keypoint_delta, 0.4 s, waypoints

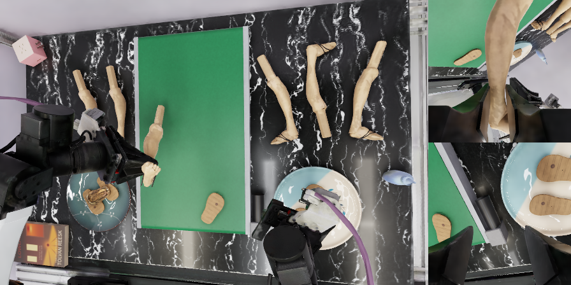R 28 567 -168, -2 89 46, 92 19 -34, 67. L -249 511 -52, 53 85 6, 58 -41 70, 20. Camera 705, -20 98 -1, 98 20 0

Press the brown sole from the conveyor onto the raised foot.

R448491507507524460497510452 L500500500488508486512492514
